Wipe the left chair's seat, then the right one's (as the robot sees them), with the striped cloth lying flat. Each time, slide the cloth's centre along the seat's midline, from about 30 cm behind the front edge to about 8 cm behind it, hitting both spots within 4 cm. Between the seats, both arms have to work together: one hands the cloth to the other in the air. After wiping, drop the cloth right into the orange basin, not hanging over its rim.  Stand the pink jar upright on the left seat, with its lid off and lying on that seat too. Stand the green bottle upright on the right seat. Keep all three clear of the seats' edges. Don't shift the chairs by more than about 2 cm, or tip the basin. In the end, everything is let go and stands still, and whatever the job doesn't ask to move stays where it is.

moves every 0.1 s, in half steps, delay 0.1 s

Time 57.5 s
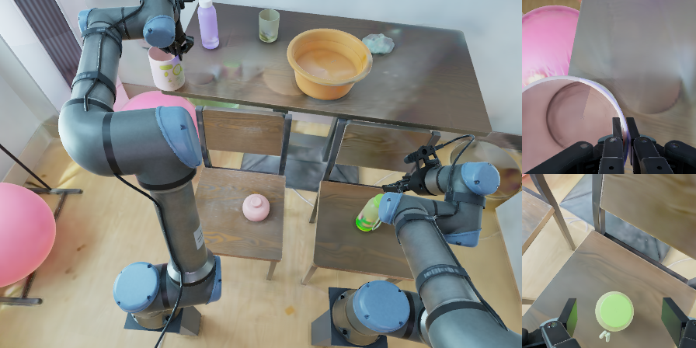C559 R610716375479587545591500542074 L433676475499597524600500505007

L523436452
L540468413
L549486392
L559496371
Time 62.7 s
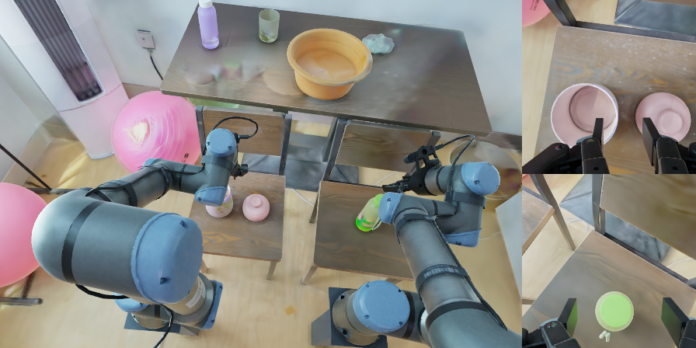C559 R610716375479587545591500542074 L477738392499597525600500505036

hold
hold
hold
hold
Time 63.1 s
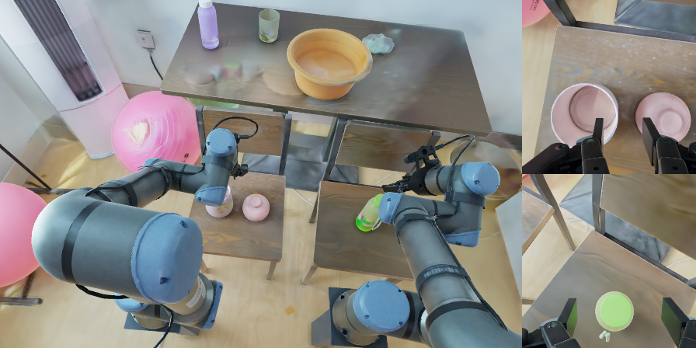C559 R610716375479587545591500542074 L477738392499597525600500505036

hold
hold
hold
hold
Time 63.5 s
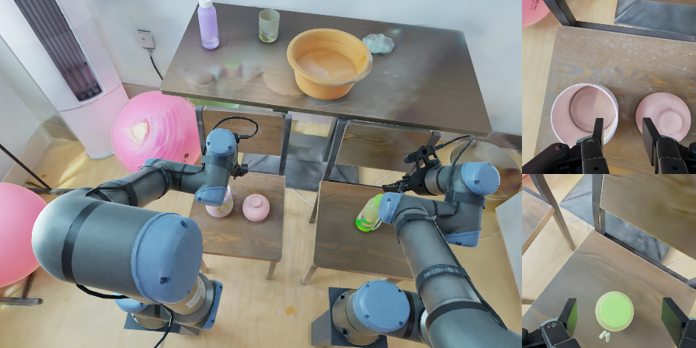C559 R610716375479587545591500542074 L477738392499597525600500505036

hold
hold
hold
hold
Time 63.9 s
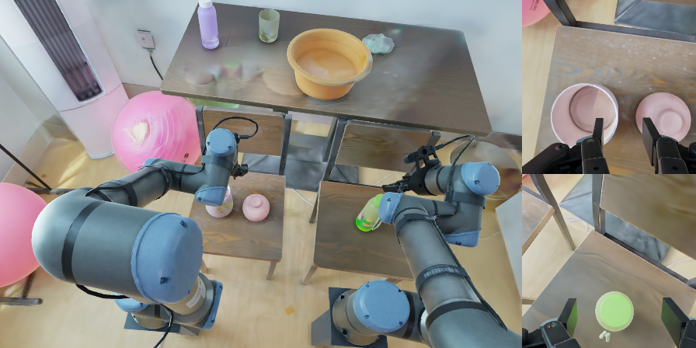C559 R610716375479587545591500542074 L477738392499597525600500505036

done
